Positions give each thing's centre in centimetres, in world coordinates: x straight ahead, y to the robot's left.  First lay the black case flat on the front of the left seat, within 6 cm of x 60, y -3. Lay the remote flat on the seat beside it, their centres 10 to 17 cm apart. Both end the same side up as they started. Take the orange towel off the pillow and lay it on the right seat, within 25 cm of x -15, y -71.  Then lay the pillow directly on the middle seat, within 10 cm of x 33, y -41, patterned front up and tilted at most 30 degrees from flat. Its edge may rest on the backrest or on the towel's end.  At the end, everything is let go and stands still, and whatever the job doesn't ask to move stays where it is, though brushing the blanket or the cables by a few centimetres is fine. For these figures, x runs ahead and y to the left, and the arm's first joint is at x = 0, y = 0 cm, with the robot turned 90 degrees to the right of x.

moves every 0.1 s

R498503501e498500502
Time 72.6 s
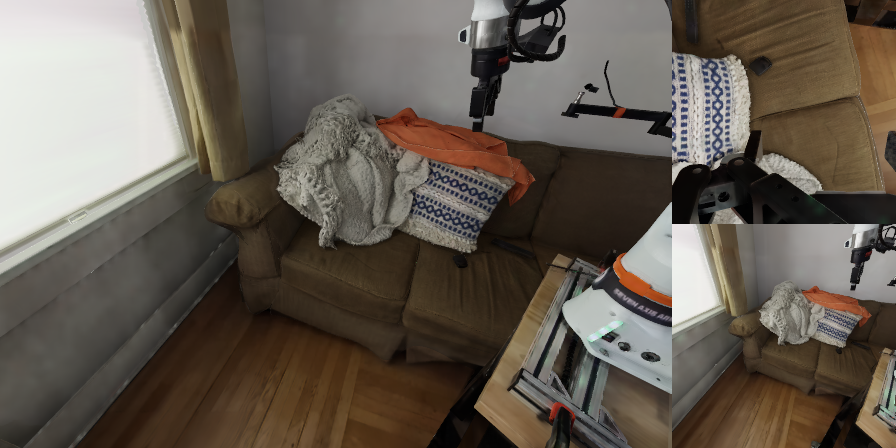C537 R594547423529596506443522421089e653457333

R493511505498500503500e493500507
R485525512496501506500e485499516
R477541520494502510500e476500528
R471558528491504513500e468502540
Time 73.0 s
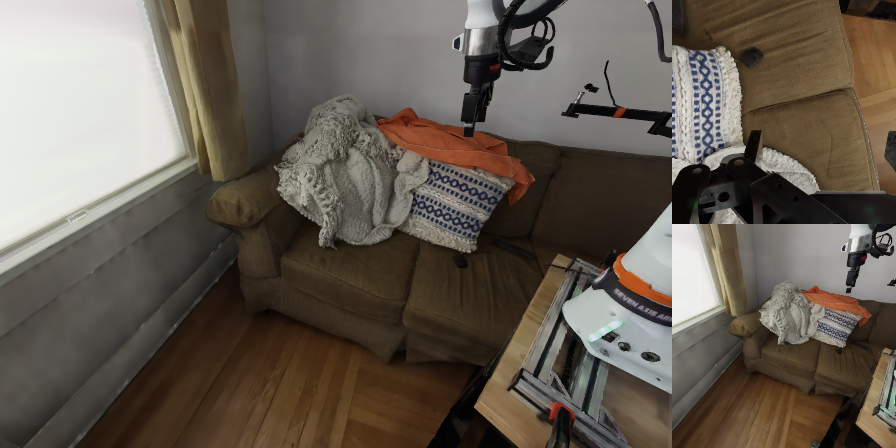C537 R590552425525597504442518421089e651457335

R469572537490506516500e461505553
R469584545490509518500e458511564
R474594554491512520500e458518574
R483602562493516520500e460526583
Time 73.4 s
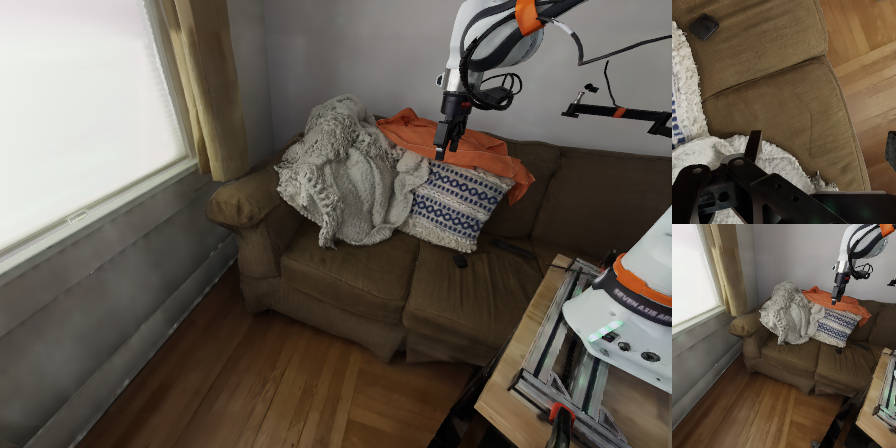C537 R582578437505600493433498426089e640460353

R495609568496520519500e465535589
R510615571498524518500e473545593
R527621569501527515500e481554594
R522586549501519510500e489543568
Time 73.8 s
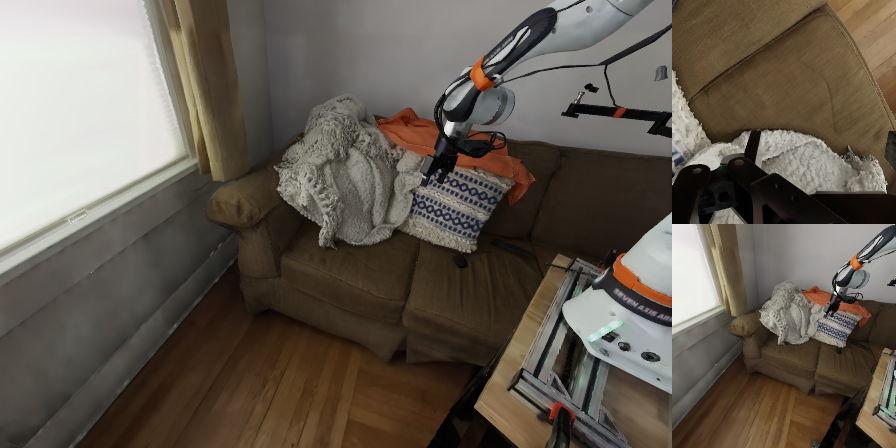C537 R588612455487599492418485445089e632470377

R534588544503521507500e496548565
R546590538505524505500e502553562
R566601533506527502500e509562564
R586610521506528498500e515570564
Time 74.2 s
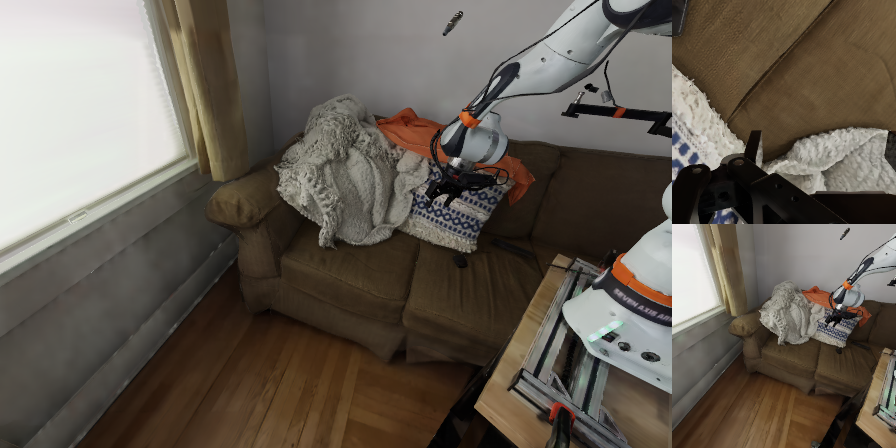C537 R605639464483598500407484466089e632485395

R565581513504520497500e513555547
R565576503503519495500e515555541
R564568496504519494500e516553534
R569566488504519492500e517553530
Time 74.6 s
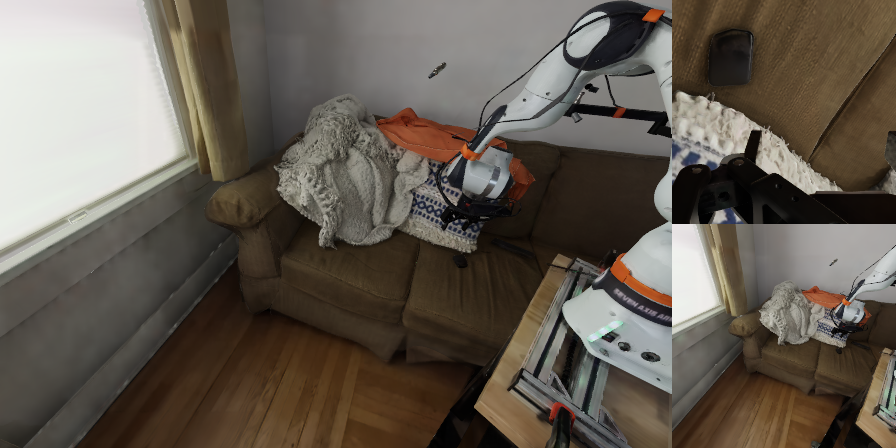C537 R628663463490599506401491486089e637501408

R568562481503517491500e519551526
R557551480502513492500e517544521
R538534487502509494500e513532514
R518518497502505497500e507518507
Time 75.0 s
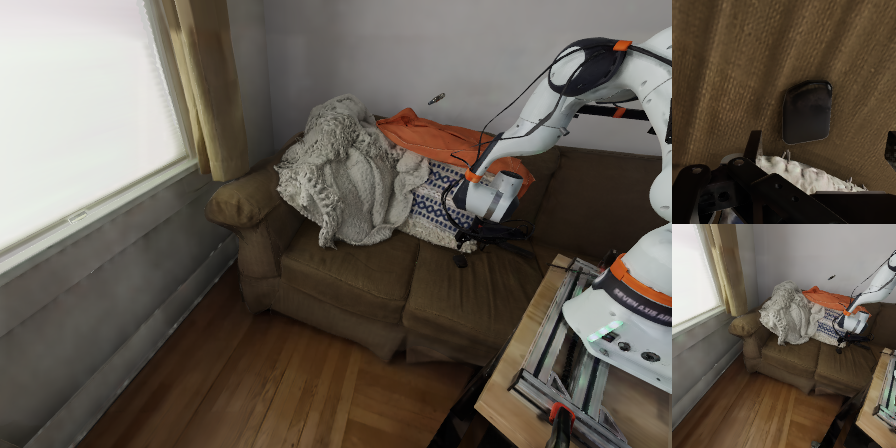C537 R646678455500600507400500499089e641513414

R505506505502502499500
R498500508
R498497507
R499498505
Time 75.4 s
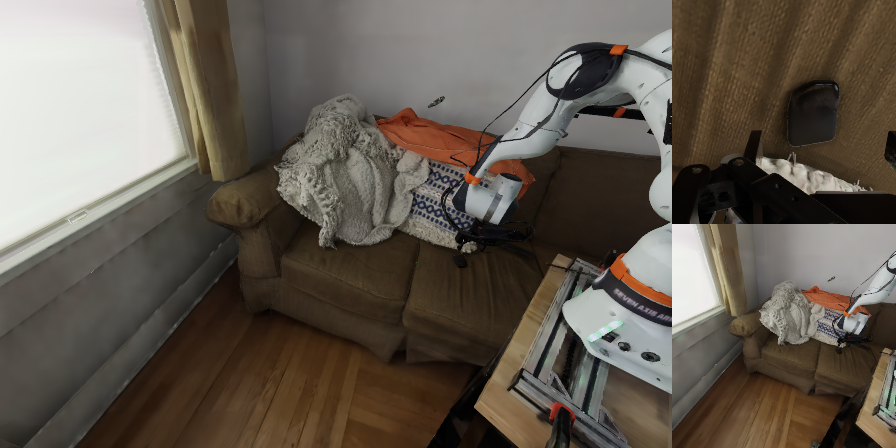C537 R646679456500600507400500500089e642514414

R500498503
R500499503
R500499502
hold
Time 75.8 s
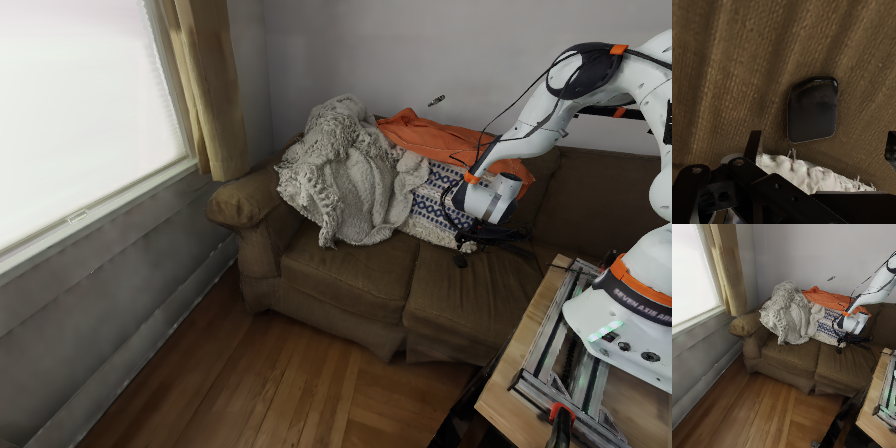C537 R646679457500600508400500501089e642514414

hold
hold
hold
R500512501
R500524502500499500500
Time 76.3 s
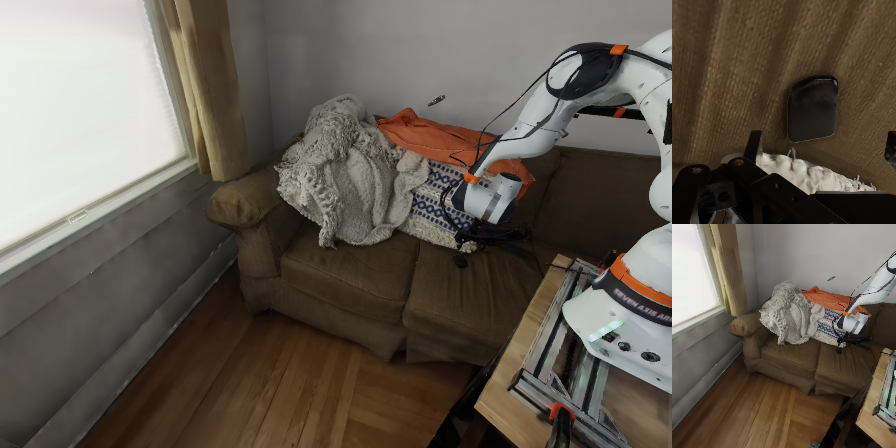C537 R646679457500600508400500501089e642515415

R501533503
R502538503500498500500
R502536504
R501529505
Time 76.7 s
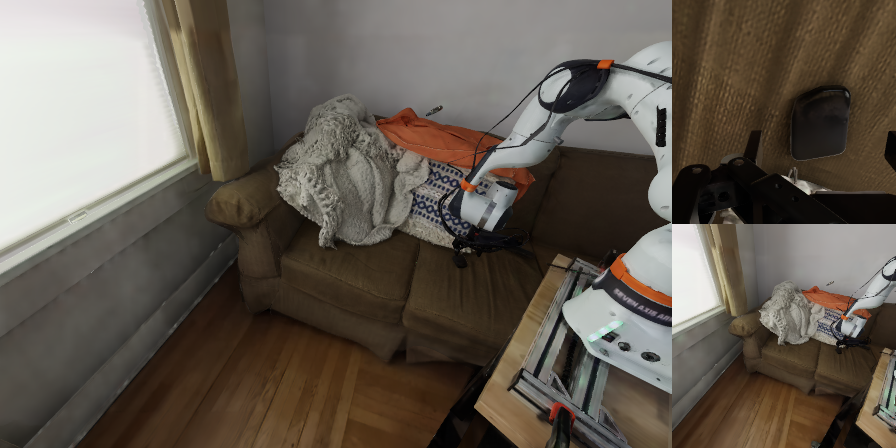C537 R646688456500600508400500500089e643523417

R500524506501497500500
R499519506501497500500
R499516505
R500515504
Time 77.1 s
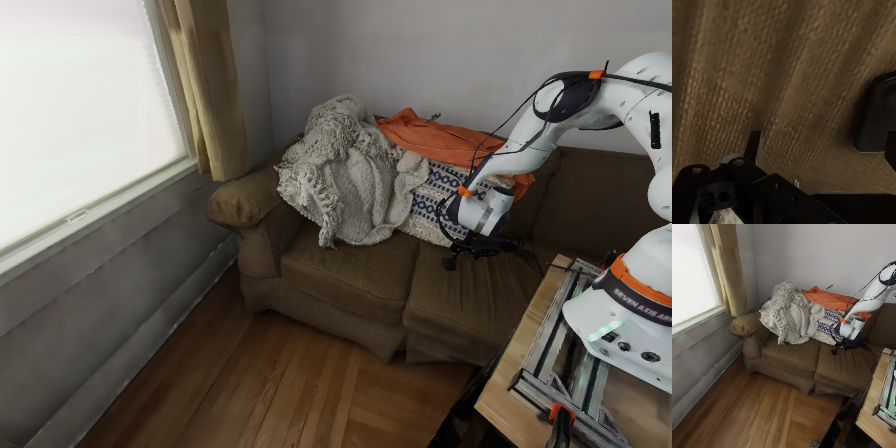C537 R646693457500600508400500499089e643528418

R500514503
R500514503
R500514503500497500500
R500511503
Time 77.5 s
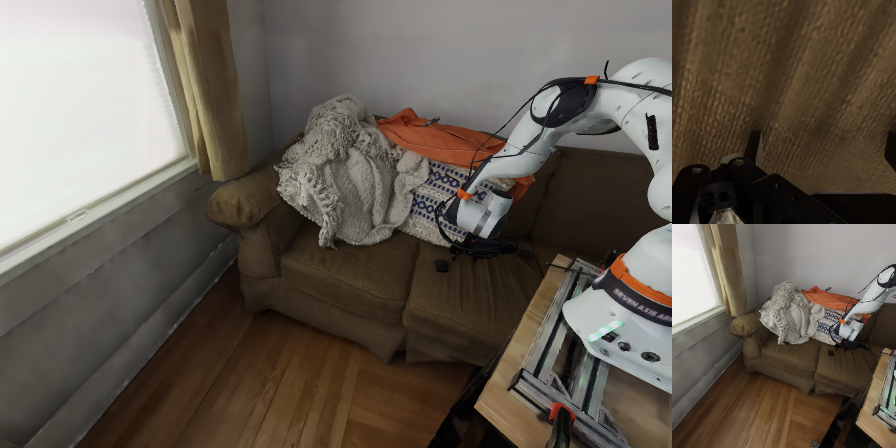C537 R646696458500600508400500498089e643531418

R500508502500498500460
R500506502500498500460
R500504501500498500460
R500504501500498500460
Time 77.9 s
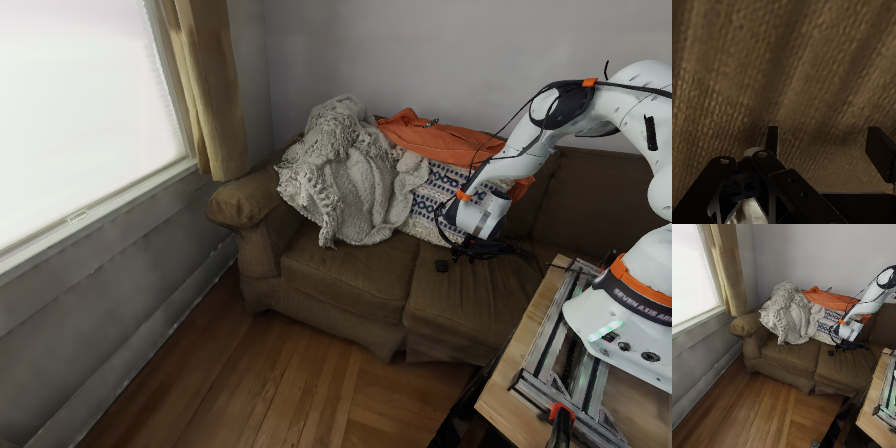C537 R646697458500600508400500498062e643532418

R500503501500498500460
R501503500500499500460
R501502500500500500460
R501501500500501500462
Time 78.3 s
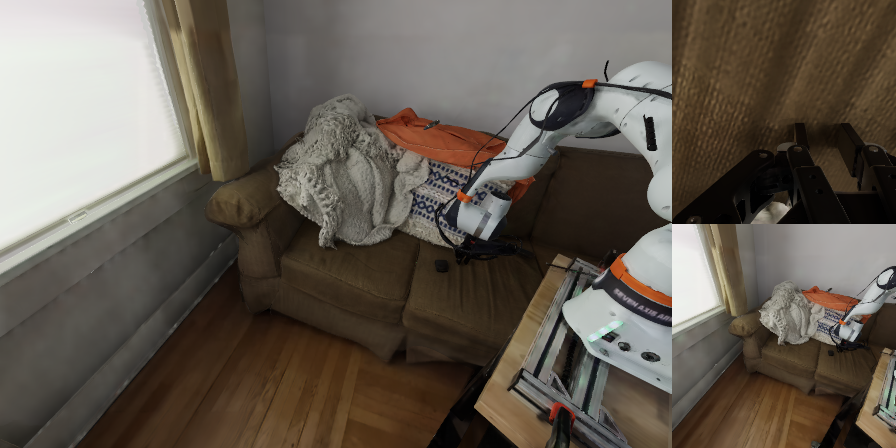C537 R646698458499600508400500495025e644533418

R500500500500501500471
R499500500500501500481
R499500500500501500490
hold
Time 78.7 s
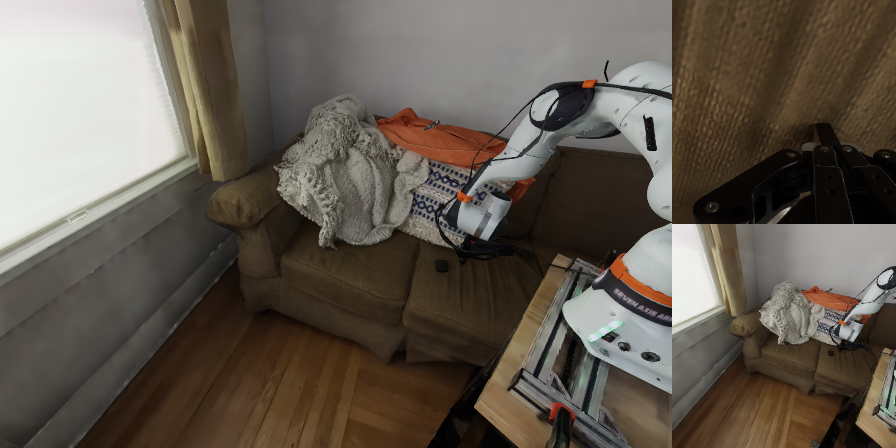C537 R646698458499600508400500496000e644533418

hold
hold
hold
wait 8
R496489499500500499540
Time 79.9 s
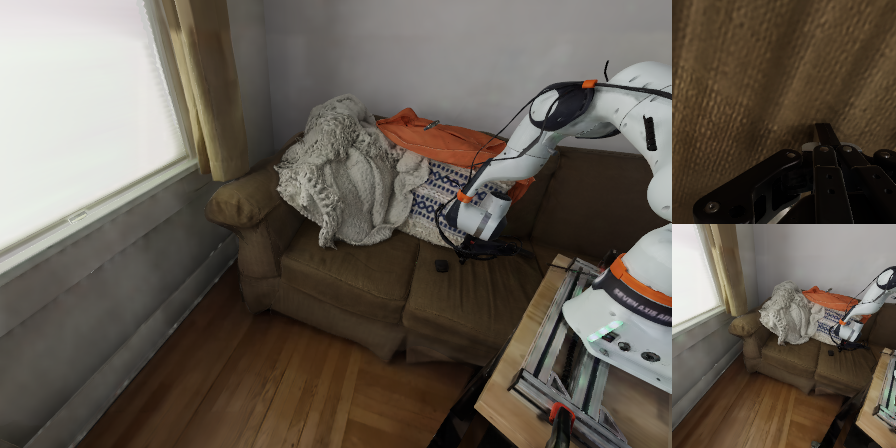C537 R646698458499600508400500497002e644532418

R493479497500500499540
R480466491500503500540
R469454484499506500540
R462456478499509500540
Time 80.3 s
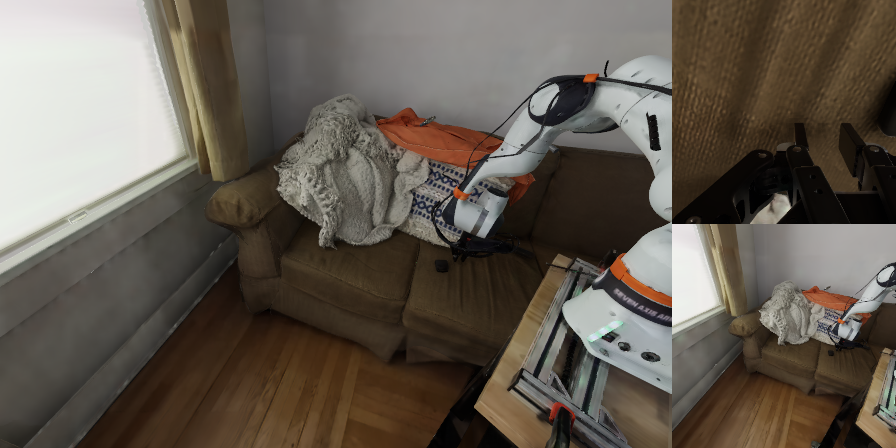C537 R640693458500600509400500499035e640529417

R462462476499510500540
R468471476499509499540
R477479478498508499537
R487484482498507499528
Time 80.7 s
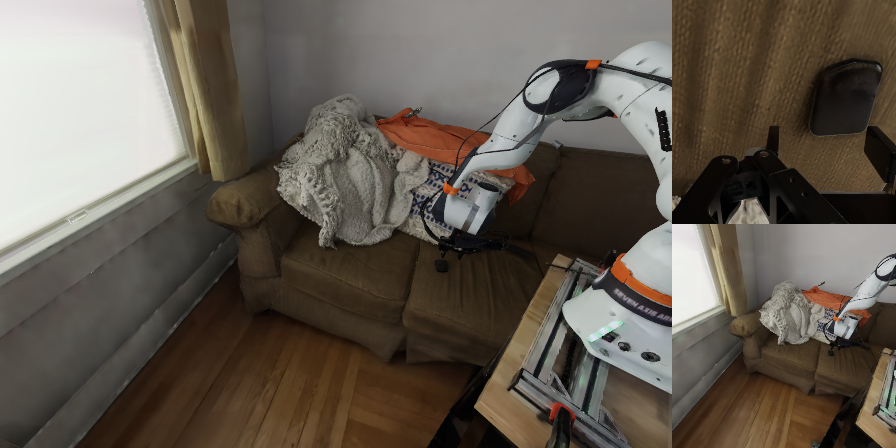C537 R628687453500600509400500507070e631523415

R493486486499506500519
R496487489499505500510
R497487490499505500500e493486495
R495487490499505500500
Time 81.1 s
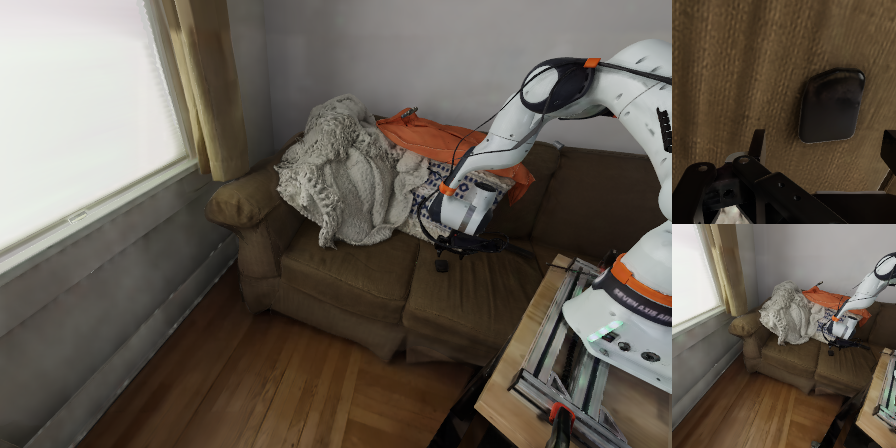C537 R626686452501600509401500512084e628522414

R492487490499504500500
R491487491
R491488491499502500500
R495488492
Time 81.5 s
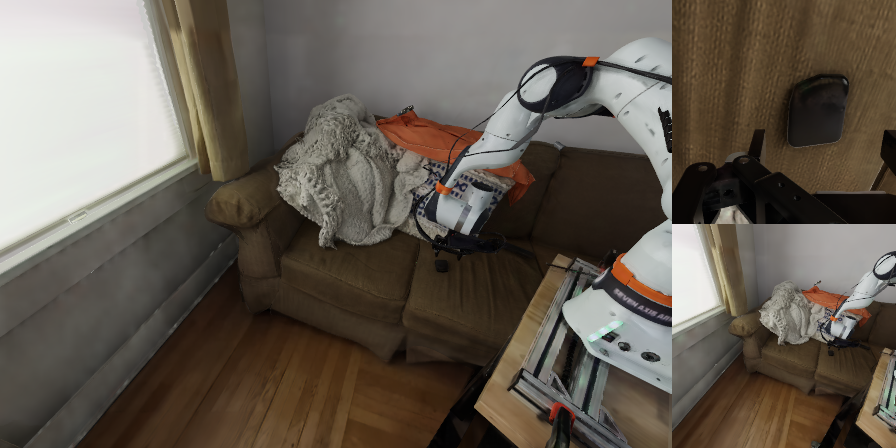C537 R623685450501600509401500514084e625521412

R498489493
R501489494
R503490494
R504490495
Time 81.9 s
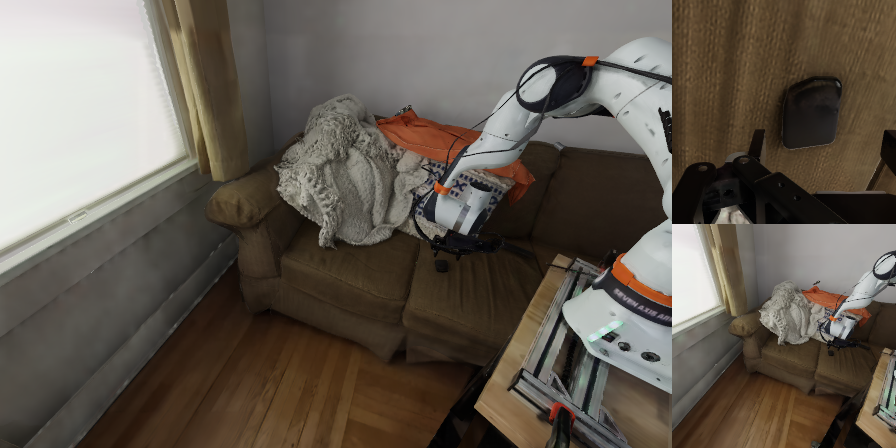C537 R622685450502600509401500515084e624521412

R504490495
R503490495
R501492496
R500495496
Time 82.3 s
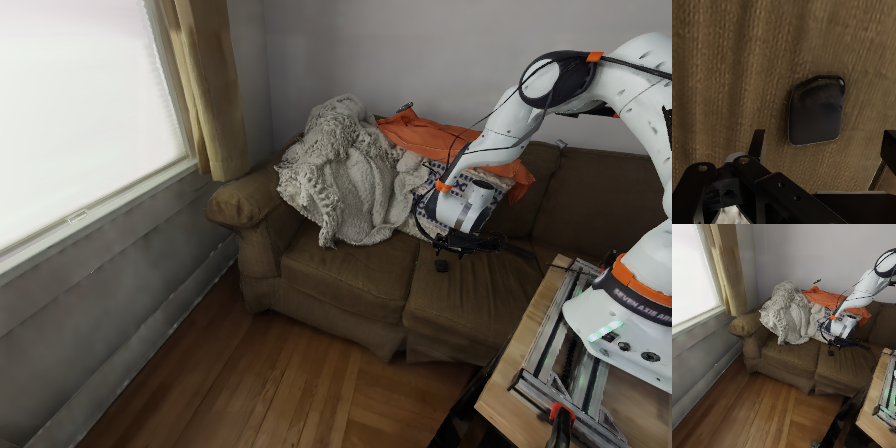C537 R623683449502600509401501517084e624519412

R499499497
R499501498
R500503500
R500503501
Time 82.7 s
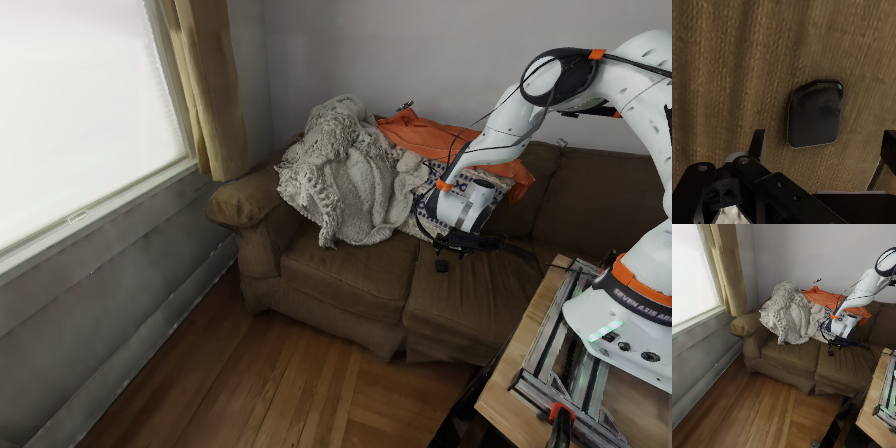C537 R623682448502600508401500516084e624518411

R500502502
R499502502
R499502502
R499502502
R499502502
R499502502
R499512503
R499521503
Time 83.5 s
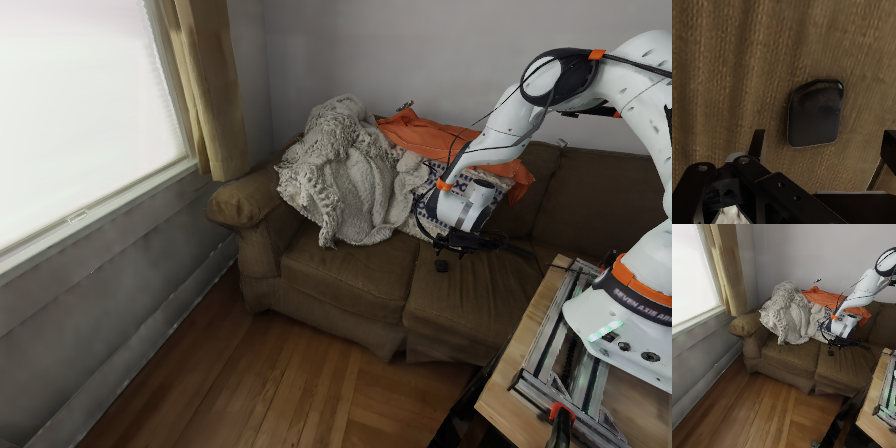C537 R623682449502600508401500516084e624518411

R500530503
R501534503
R501533503
R501527504
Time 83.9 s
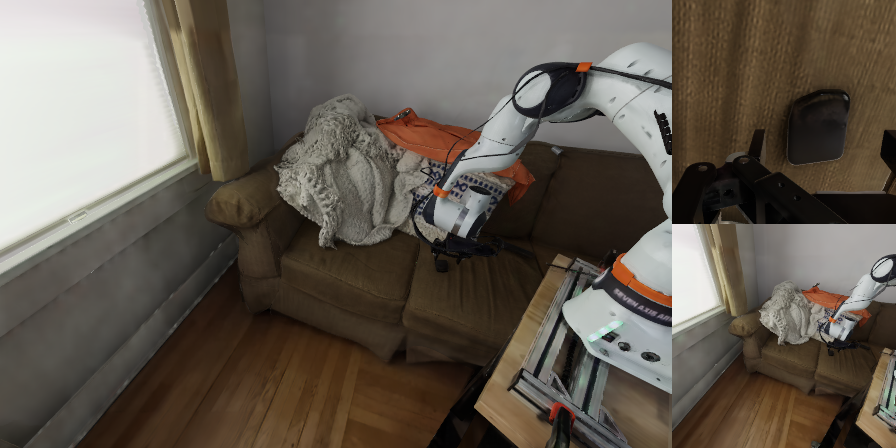C537 R623690448502600507401500516084e623524413

R501522505
R501518506
R502516506502501500500
R502516506
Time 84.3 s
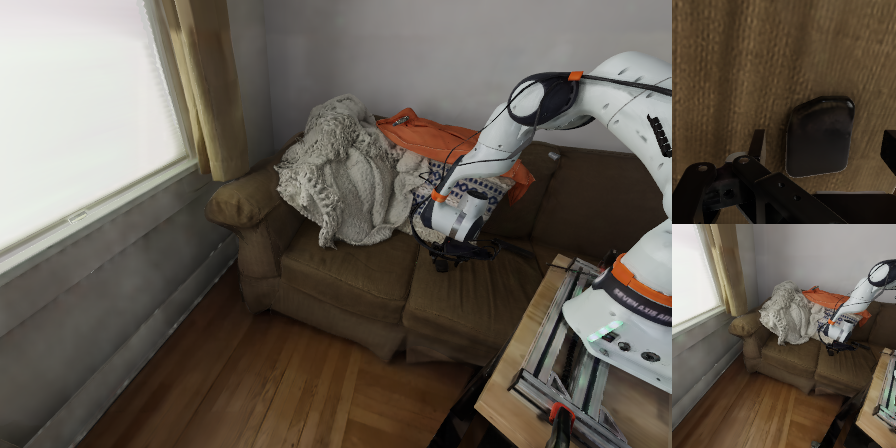C537 R622694449501600507401500516084e623529413

R503516505
R503516504
R502513504
R502510504501500500460
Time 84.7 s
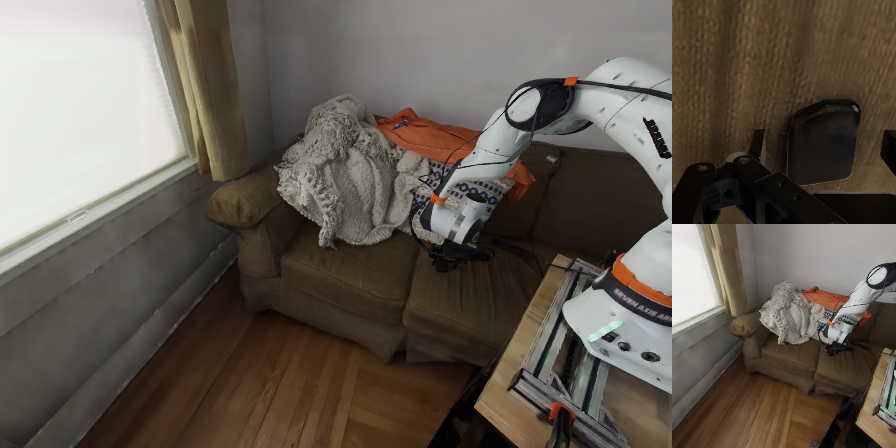C537 R622696449501600507401500517083e623531414

R502508504501500500460
R502506503501500500460
R502505502501500500460
R503505502501500500460
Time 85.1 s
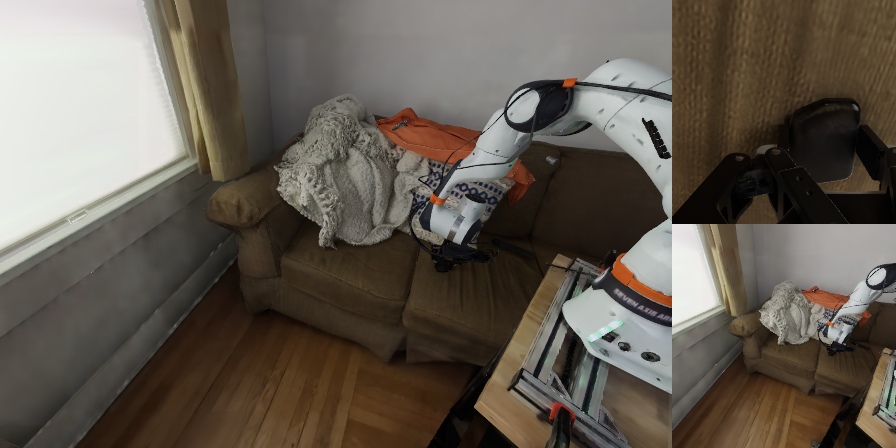C537 R622697449501600507401500517053e623532414

R502505501501500500460
R502505501501500500460
R502505502501500500460
R502505501501500500460
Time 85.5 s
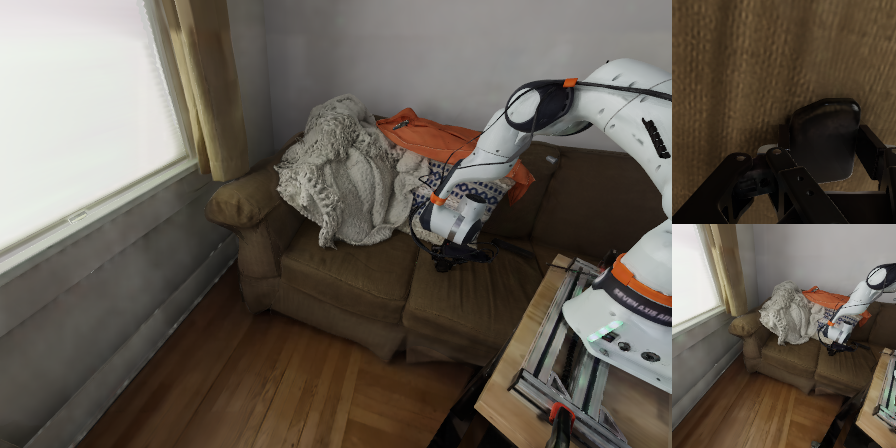C537 R622697449501600507401500517052e624532414

R502505502
R502505502
R502505501
R502505501
R502505502
R502505502
R502505501
R502505501
R502505502
R502505502
R502505501
R502505501
R502505502
R502505502
R502505501
R502505502
R502505501
R501495493
R499485485
R483475478501501499490
R468465474500502499490
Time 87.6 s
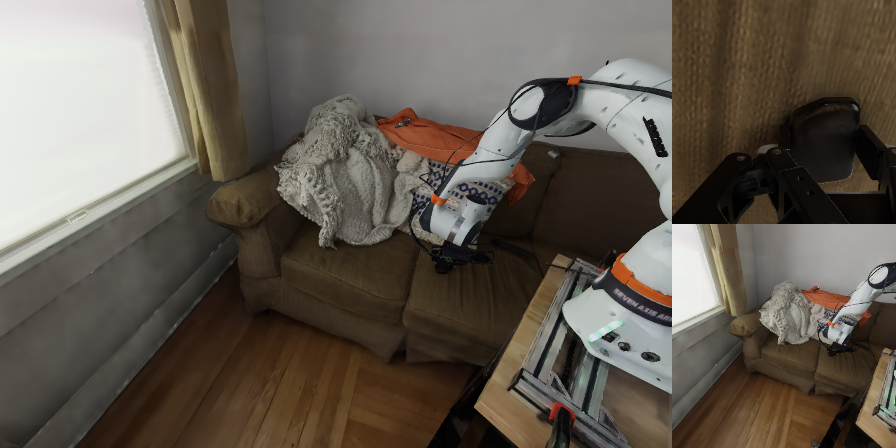C537 R621696447501600508402499518052e624531414

R456466482
R450469491501504499490e440470468
R448476496500505499490
R450483500500506499490
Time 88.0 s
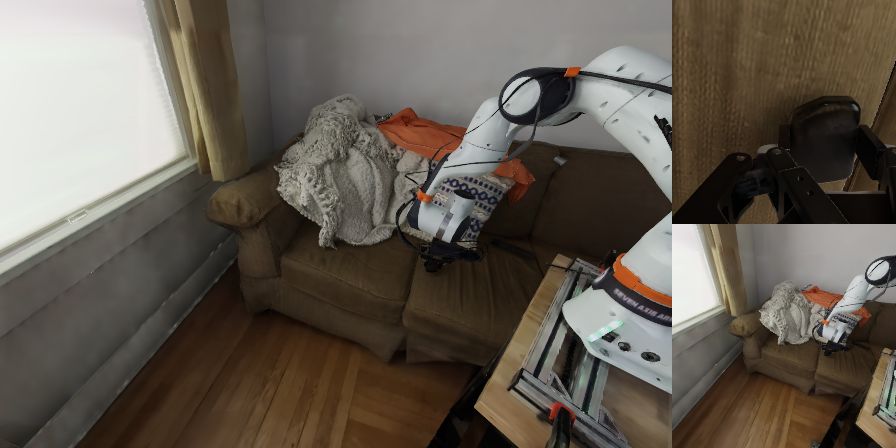C537 R606690444501600508402499519052e610526406

R451487505500506499490e437492454
R452490507501506499490
R454492508500506499490
R456494508500506500490
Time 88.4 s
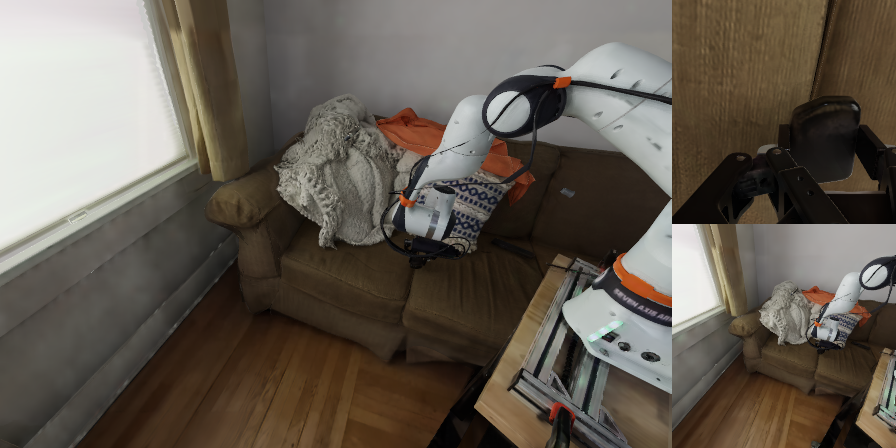C537 R590687446501600508403499523052e594525394

R457496509500506499490
R456499509500506499490
R456501509500506499490
R455502509500506498490
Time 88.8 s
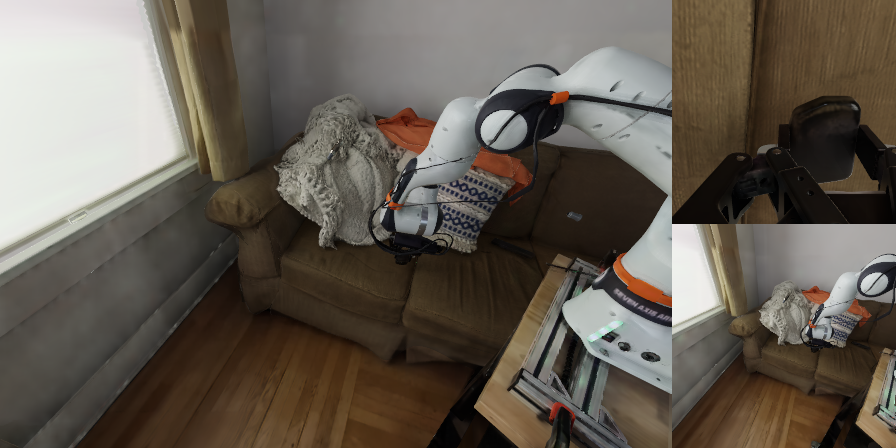C537 R576685448501600508404499527052e585527384

R455503509500506498490
R455503510500506498490
R456504510501505498490
R458508509501505499490
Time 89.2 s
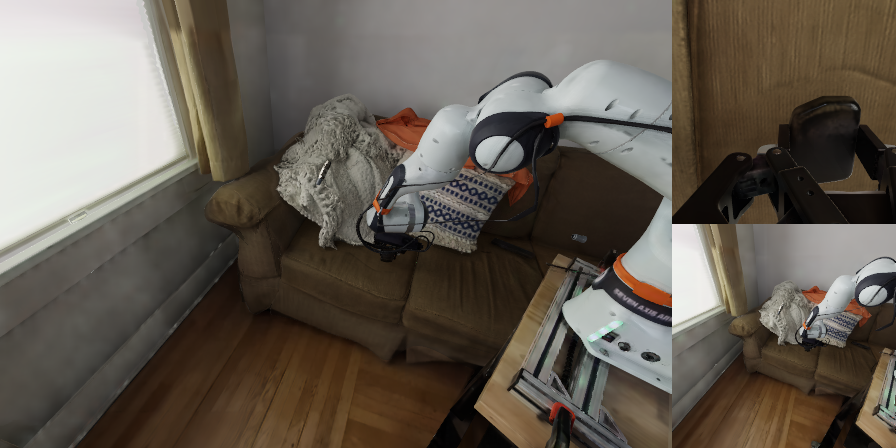C537 R561685450501600508405499531052e580531378

R462513508500505499490
R474513506500504498490
R482518506500503498490
R488521505500503498490
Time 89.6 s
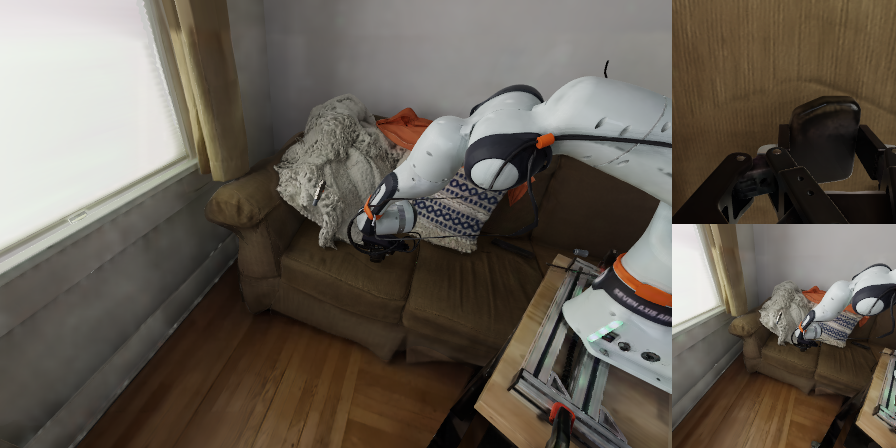C537 R553687451501600508405499533052e578537375

R491522504
R494517503
R495515502
R496513502
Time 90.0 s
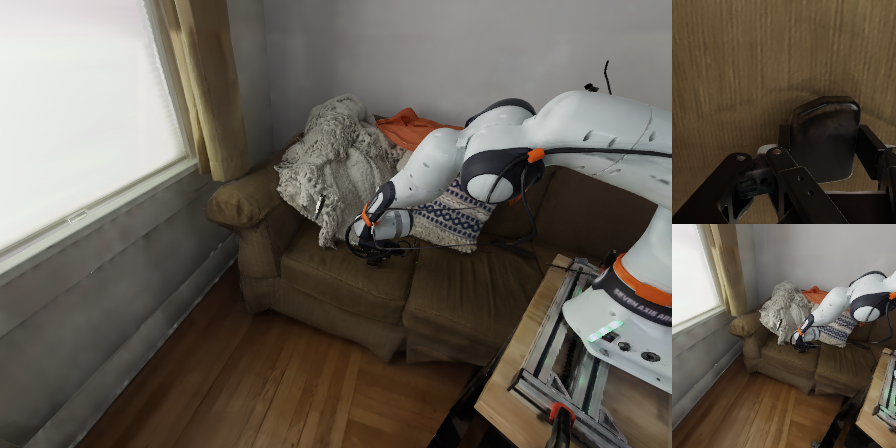C537 R551693451502600508406499533052e578543375

R496512501
R497511501
R498511501
R498511501
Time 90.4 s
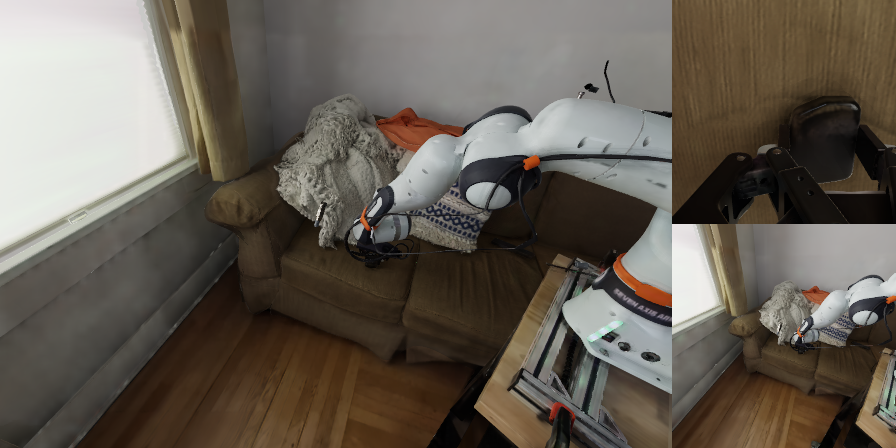C537 R550696451502600508406499533052e579546375

R498509501
R499507501500502499521
R500505502500502499521
R500505501500502499521
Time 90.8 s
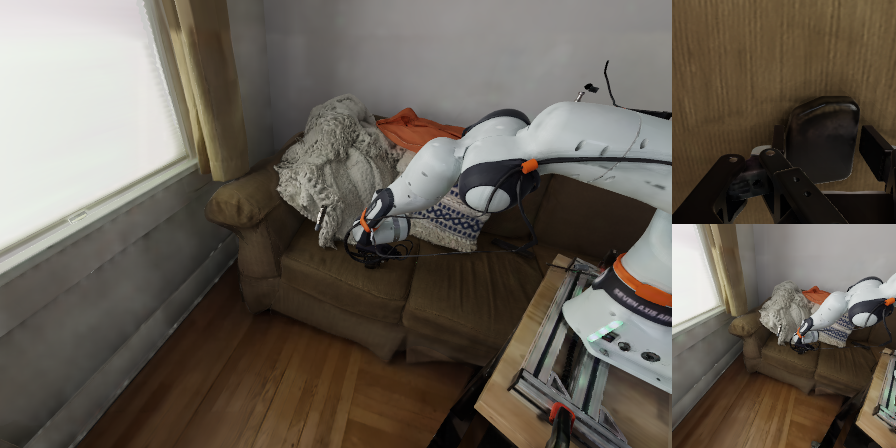C537 R549697451502600508406499533063e579548375

R500504501500502499514
R501503501500502499505
R501503501
R501502501
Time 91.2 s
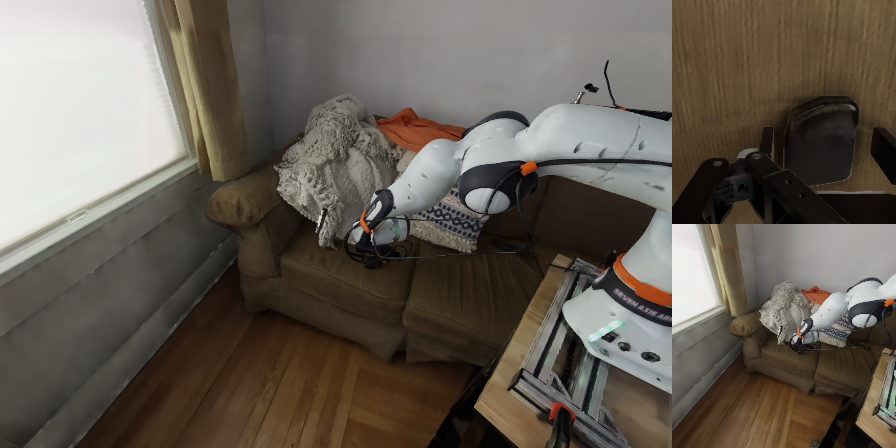C537 R549698452502600508406499534073e579548375

R501502500
hold
hold
hold
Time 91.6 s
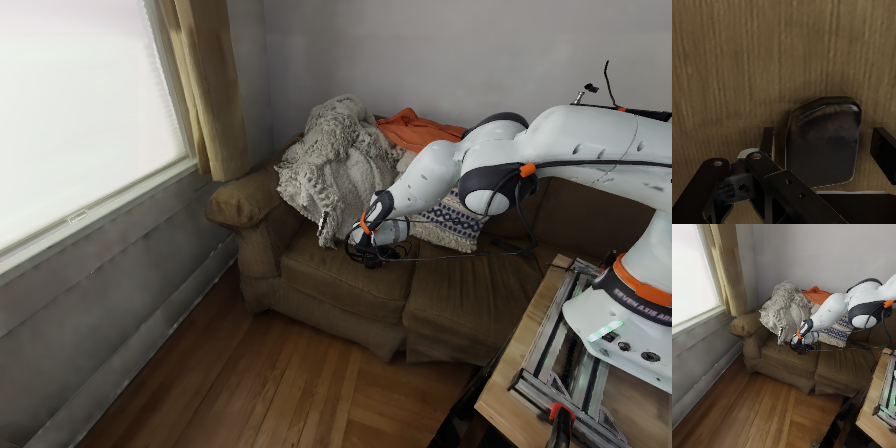C537 R549698452503600508406500535072e579548375

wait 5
R505486498497500501500
R509473497495501503500
R522467492493502503500
R534463486491503503500
R541464478490503503500
